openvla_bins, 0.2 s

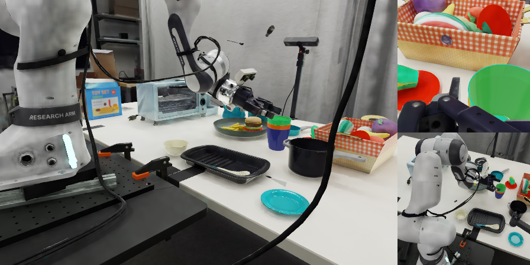R 271 -62 845, 80 46 -39, -53 24 -81, 88. Camera 296, 0 -96 -28

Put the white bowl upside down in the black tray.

107 124 127 128 134 130 255
